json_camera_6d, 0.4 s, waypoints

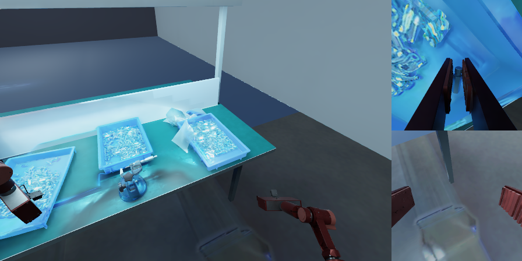R 379 358 893, -2 20 98, 100 1 2, 92. L -587 304 613, -12 77 63, 84 42 -35, 9. Base. Camera 644, 0 -79 -61
{"right": {"position": [0.379, 0.358, 0.893], "rotation": [0.009, -0.980, 0.197, 1.000, 0.014, 0.022], "gripper": 0.092}, "left": {"position": [-0.587, 0.304, 0.613], "rotation": [0.531, -0.488, 0.693, 0.839, 0.419, -0.347], "gripper": 0.009}, "base": [0.000, 0.000, 0.000]}

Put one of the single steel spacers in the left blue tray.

{"right": {"position": [0.379, 0.358, 0.893], "rotation": [0.009, -0.981, 0.196, 1.000, 0.014, 0.022], "gripper": 0.092}, "left": {"position": [-0.591, 0.315, 0.620], "rotation": [0.529, -0.487, 0.695, 0.840, 0.418, -0.346], "gripper": 0.000}, "base": [0.000, 0.000, 0.000]}
